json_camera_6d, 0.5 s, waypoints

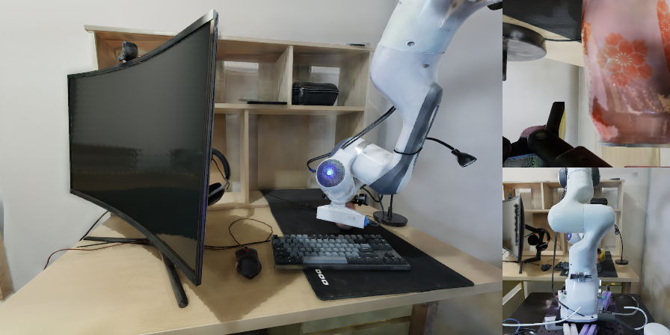R 366 129 770, 50 34 80, -83 -10 56, 88. Camera 367, 1 -98 -18
{"arm": {"position": [0.366, 0.129, 0.770], "rotation": [-0.265, 0.936, -0.233, -0.826, -0.095, 0.556], "gripper": 0.088}}

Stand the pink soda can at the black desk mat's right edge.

{"arm": {"position": [0.364, 0.134, 0.776], "rotation": [-0.274, 0.930, -0.247, -0.830, -0.099, 0.548], "gripper": 0.066}}
